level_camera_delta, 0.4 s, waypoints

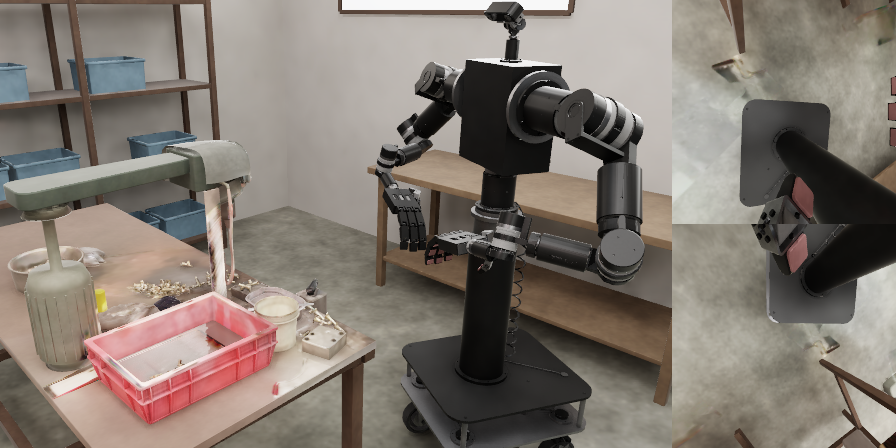R 291 838 2195, 78 58 -22, -52 41 -75, 117, tips -37 84 167, 69 210 227, 66 239 203, 64 257 170. L 441 812 1779, 64 40 65, 75 -51 -42, 117, tips -33 -92 163, 54 -218 212, 49 -244 186, 48 -262 154. Base. Camera 924, 0 34 94, 100 0 0

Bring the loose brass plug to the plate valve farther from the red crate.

R500500500500500500500t500500500i501500500m500500500r500500500 L500500500500500500500t500500500i500500500m500500500 B516488510
